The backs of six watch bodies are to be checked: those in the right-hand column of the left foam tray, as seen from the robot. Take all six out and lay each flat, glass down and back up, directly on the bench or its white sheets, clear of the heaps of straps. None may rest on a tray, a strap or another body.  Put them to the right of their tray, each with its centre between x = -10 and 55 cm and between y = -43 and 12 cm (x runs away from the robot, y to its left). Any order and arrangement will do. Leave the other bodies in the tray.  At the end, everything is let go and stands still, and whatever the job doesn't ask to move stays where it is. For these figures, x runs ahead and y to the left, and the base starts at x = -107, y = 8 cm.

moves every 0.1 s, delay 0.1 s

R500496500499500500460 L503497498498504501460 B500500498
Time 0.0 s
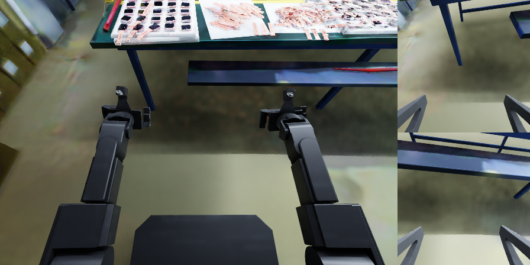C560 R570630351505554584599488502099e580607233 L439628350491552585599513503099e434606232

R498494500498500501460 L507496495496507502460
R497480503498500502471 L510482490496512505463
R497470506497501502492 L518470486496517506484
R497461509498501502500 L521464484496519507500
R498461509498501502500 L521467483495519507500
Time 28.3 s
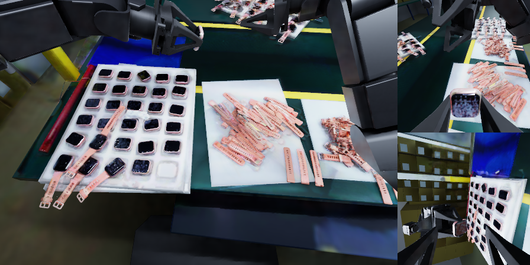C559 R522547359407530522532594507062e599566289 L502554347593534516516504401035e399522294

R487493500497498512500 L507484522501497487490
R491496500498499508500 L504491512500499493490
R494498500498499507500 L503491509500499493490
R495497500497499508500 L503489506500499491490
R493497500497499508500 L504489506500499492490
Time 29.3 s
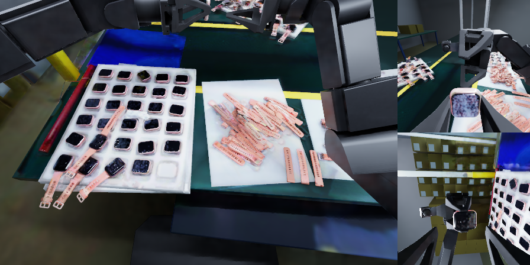C559 R515541358401507516508600503062e590573288 L506543356598507520520502402035e403528296

R496499500498498507500 L501494502500499493490
R497501500498499504500 L501497500500499495490
hold
L501500498
L501499498
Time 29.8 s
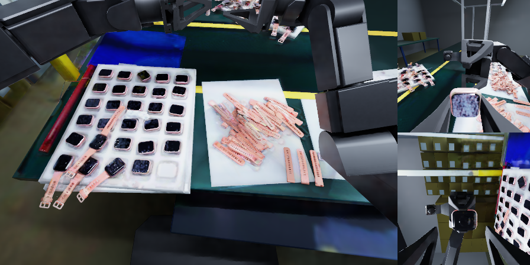C559 R514540358401502514502600502062e588574288 L506541357598500521521501402035e404530296

L501499498
L502499498
L501500498
L501499498
L501499498
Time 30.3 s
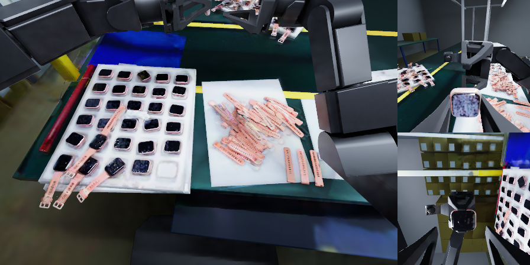C559 R514541358401501514501600501062e587575288 L506541357598499522522501402035e404531296

L501499498
L501499498
L501499498
L501499498
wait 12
R487501499
R474502497
R469502494
R472502493
R483501495
R489499496
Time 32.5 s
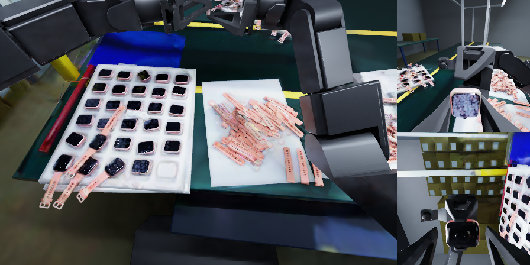C559 R505541358401499514499600500062e582576289 L506541356598499521521501402035e404531296

R495500497
R497500497
R497500498
R498500498
R498500498
R498500498
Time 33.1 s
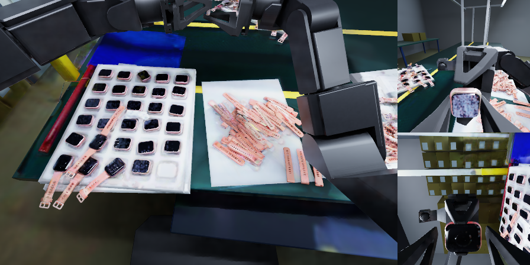C559 R503541357401499514499600500062e581577289 L507541356598499521521501402035e404531296

R498500499501500499472
R499500500500500500472
R500500500500500500483
R500499500500500500492
R500499500500500500492
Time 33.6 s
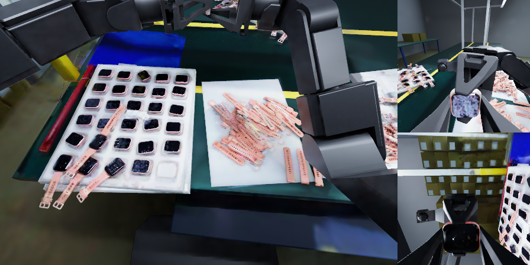C559 R503541357401500514500600500043e581577289 L506541356598499521521501402035e404531296

R500499500500500500492
L500501500500500501515
L500501500500500501515
L500500500500500500511
hold
hold
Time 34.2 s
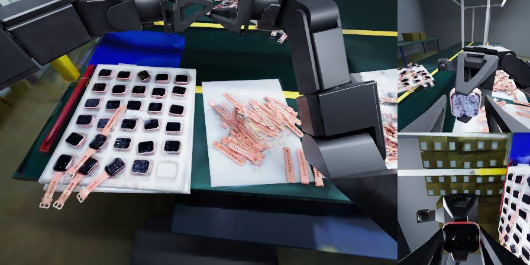C559 R503541357401500514500600500043e581576289 L507541356598499521521501402048e403530296

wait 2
R505500501501501498490 L496501499500501504505
R511501502501501495490 L492501497499502507505
R523505508501502488490 L484501492500502511500
R536507515502503482490 L475503488501501515500
R533502515502503486490 L478502489500501511500
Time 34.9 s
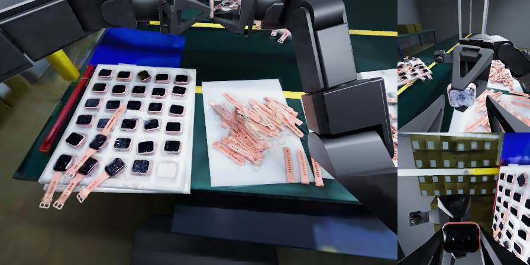C559 R506543357402510514510599501043e584574290 L504543354598512519519502402052e402528295

R528508516501503487490e519482505 L485505485500502510500
R527519518500503484490e518481505 L487511480499503513500
R521516515499503488490 L490507481500503510500
R527516519501504486490 L487506484501501511500
R527521521501503484490 L488512480500502514500
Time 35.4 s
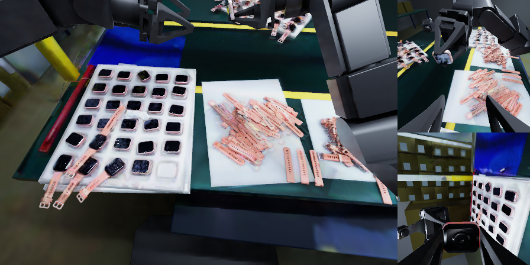C559 R517548364407533518534594503043e594564293 L497547346594531516515504401052e395522290

R522518518499503487490 L492508480500503510500
R521520518499504487490 L492509481500502510500
R521526519500503484490 L491513479499502514500
R518521516500503487490 L493509481499502511500e494497493
R519523516500504487490e508481505 L495508482500502510500e495498494
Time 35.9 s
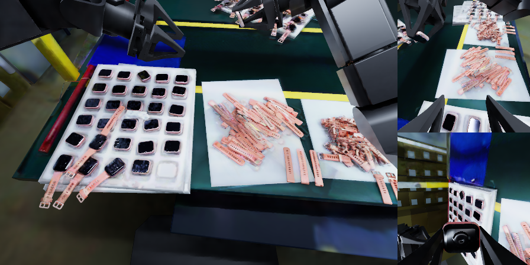C559 R525558372419554522556583504043e598556296 L493555337585552512510505401052e391518287

R519528518501503484490e506481507 L494511480500502512500
R519524515499503487490 L495510481500502509500
R516525514499504487490 L495512481500502510500
R515531515500504484490 L494515480500502514500
R511524512500503488490 L495511482500503511500
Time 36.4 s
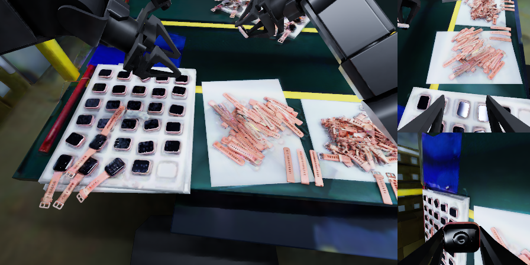C559 R531571378435571526574567503043e598550299 L490561328573568509507506400052e390517286

R510525511500503488490 L496511482500503510500
R507530511501503484490 L494516482500502514500
R503525507500502488490 L496513483500503511500
R502526505500502488490 L499513481500503510500
R507531508501503484490 L497516482500502514500
